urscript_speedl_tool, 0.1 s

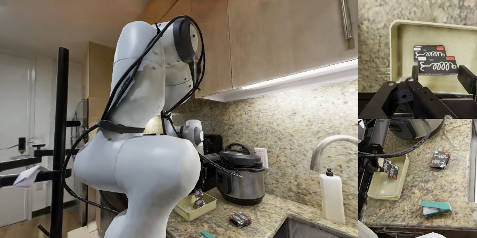R 82 311 740, 2 100 -3, -76 0 -65, 55. Camera 404, 0 -6 100, 100 4 0

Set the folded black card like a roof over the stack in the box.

speedl(in_tool([0.000, 0.001, 0.003, 0.01, 0.02, -0.01]), a=5)
rq_move(107)
